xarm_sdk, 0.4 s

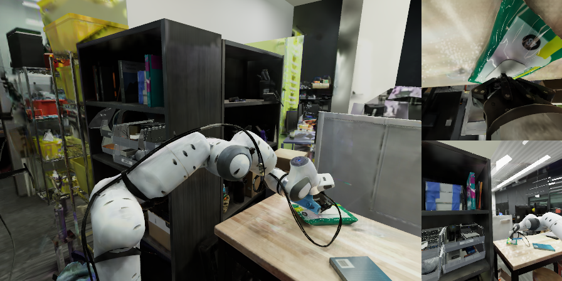R 726 -522 25, 49 -35 -80, 59 81 0, 0. Camera -369 -431 580, 89 40 -23, 41 -91 0
arm.set_servo_cartesian([725.6, -522.4, 24.6, -179.9, 36.9, 144.1])
arm.set_gripper_position(0)

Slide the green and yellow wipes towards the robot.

arm.set_servo_cartesian([648.5, -456.7, 5.6, -180.1, 32.2, 144.2])
